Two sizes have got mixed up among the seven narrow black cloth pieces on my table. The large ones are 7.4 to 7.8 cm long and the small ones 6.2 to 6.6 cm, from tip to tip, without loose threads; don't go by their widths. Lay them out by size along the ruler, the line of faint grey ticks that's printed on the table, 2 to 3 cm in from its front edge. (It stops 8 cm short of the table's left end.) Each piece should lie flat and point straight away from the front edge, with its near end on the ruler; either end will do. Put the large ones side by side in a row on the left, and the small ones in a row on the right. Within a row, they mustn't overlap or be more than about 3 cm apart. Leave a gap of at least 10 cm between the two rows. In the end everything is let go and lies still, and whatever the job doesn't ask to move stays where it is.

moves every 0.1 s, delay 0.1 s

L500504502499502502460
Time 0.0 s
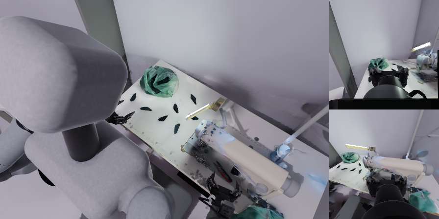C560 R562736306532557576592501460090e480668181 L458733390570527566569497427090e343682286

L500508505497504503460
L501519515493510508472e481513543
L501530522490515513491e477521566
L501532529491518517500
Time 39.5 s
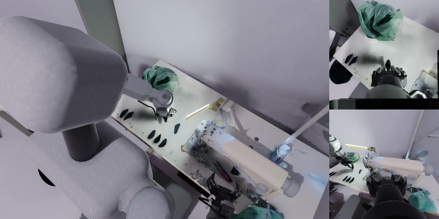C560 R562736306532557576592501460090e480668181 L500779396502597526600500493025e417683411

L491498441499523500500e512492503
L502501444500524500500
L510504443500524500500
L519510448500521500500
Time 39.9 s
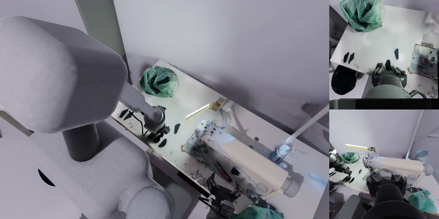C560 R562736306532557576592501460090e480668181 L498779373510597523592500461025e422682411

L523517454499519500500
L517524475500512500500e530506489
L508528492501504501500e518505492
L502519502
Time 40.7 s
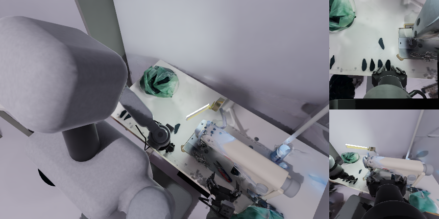C560 R562736306532557576592501460090e480668181 L505791357514597521581501441025e436687405

hold
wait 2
L500499499500500500514
L500499499500500500510
L500495500500500500506
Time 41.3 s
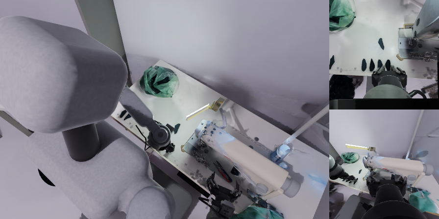C560 R562736306532557576592501460090e480668181 L505791357514597521581500441031e436686405

L500490500
L504477510503497497509e503484507
L508468521506493495509e503478510
L512473531509490494507
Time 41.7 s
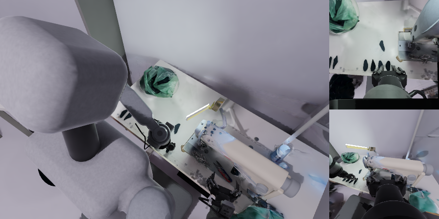C560 R562736306532557576592501460090e480668181 L507785360516596524583500444039e437684406

L514482536512487493500
L512490533511488494500
L510496528509490496500
L505500519506494498500e511493498
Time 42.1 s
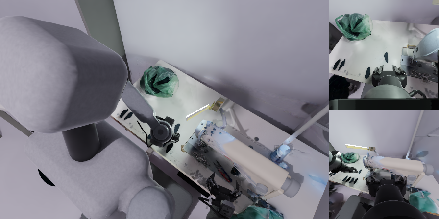C560 R562736306532557576592501460090e480668181 L512778373519589541591499458043e440680407

L503501509503497499500e509492499
L501500505
L500500502
hold
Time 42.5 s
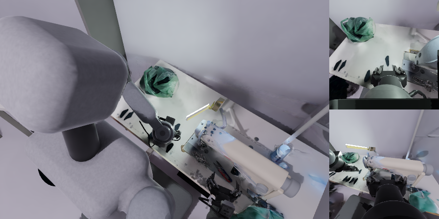C560 R562736306532557576592501460090e480668181 L513778376519587545593500462043e442678406

hold
L504508511
L508516521
L507526526
L507532525
L502524515500499501495
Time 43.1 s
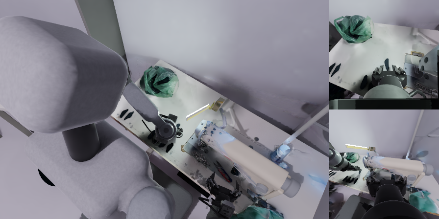C560 R562736306532557576592501460090e480668181 L517786384520587545592499462043e441680406

L498514506500499501495
L500505499500500500490
L500502499500500500490
L500501499500500500490
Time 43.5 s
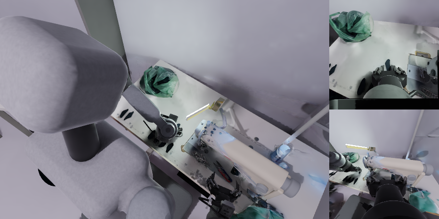C560 R562736306532557576592501460090e480668181 L517791386519587545593500463035e441683405

L500501500500500500490
L500500499500500500490
L500500499500500500490
L500500499500500500490
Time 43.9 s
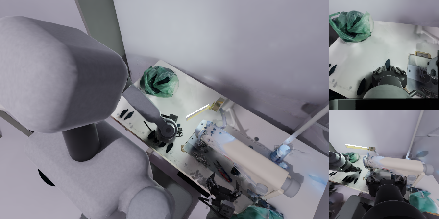C560 R562736306532557576592501460090e480668181 L517791386519587546593500463024e441683405

L500500500500500500495
L500500500500500500495
L499492500500500500495
L498485500500501500505
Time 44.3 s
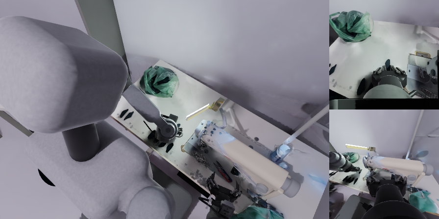C560 R562736306532557576592501460090e480668181 L517791386518587546593500463024e440682405

L478475506500503500500
L457471510500505500500
L442478512500507500500
L439486509499509500500
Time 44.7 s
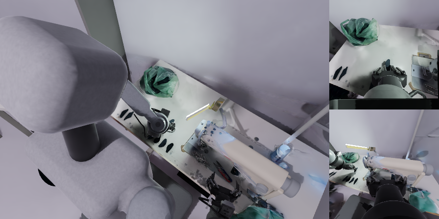C560 R562736306532557576592501460090e480668181 L505781390521587545591500458024e429675412

L436493509499509501500
L437495509499509500500
L436500510499508501500e423485498
L434504511499507501500e421487490
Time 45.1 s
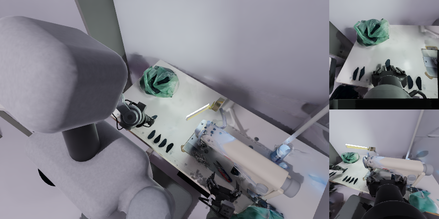C560 R562736306532557576592501460090e480668181 L480778396527587542584500446024e403665416

L438511508499507500500
L442517509500507501500
L463524506500504501500
L481529504e492512494
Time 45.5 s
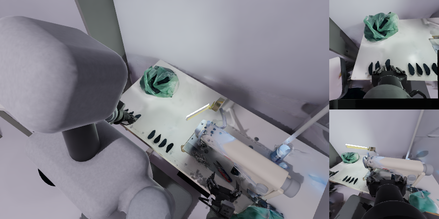C560 R562736306532557576592501460090e480668181 L457784399531587539578499438024e378661412

L494520502e499513497
L497510502
L502502502
L502501501
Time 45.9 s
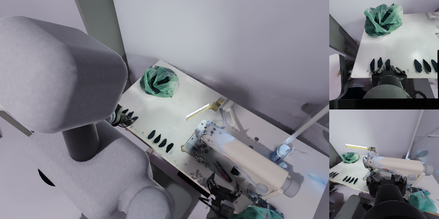C560 R562736306532557576592501460090e480668181 L453791400531587539578500438024e376664411

hold
hold
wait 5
L500499500500500500514
L500499500500500500510
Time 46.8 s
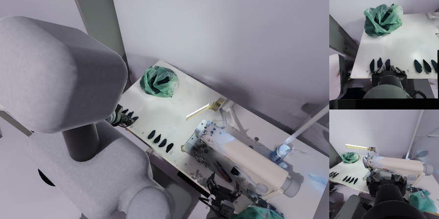C560 R562736306532557576592501460090e480668181 L454791400531587539578500438025e376664411

L500494500500500500506
L500489500
L497474494497500503531
L494461487495500505531
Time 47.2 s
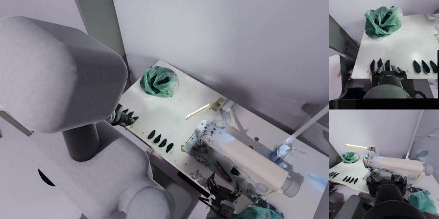C560 R562736306532557576592501460090e480668181 L453787400530588538578500438038e374662410

L496455477492500505521
L493457469488500507505e474485488
L495463472490500507500e480490490
L497470478492500505500
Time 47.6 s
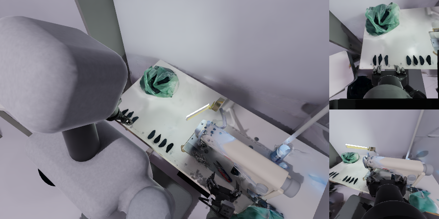C560 R562736306532557576592501460090e480668181 L449772390519595525579501438064e365654407

L498481486495501503500
L500489496
L500496499
hold
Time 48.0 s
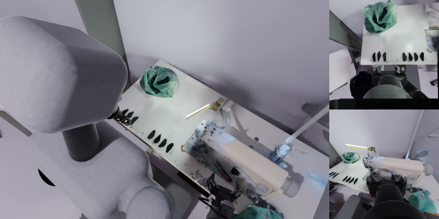C560 R562736306532557576592501460090e480668181 L448765385516597520578500438064e363653406

hold
hold
hold
hold
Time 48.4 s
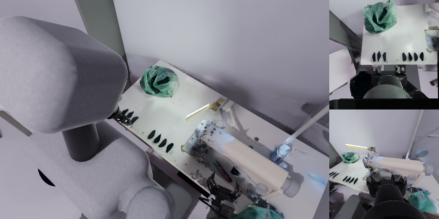C560 R562736306532557576592501460090e480668181 L448765385516597520578500438064e363653405

hold
hold
hold
hold
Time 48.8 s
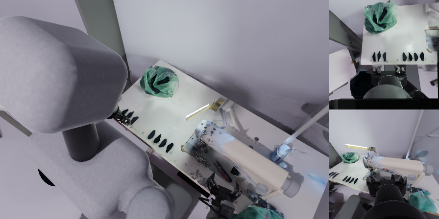C560 R562736306532557576592501460090e480668181 L448765385516597520578500438064e363653405

hold
hold
hold
hold
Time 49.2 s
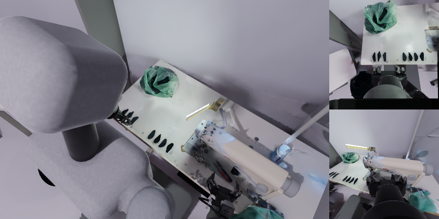C560 R562736306532557576592501460090e480668181 L448765385516597520578500438064e363653405

done
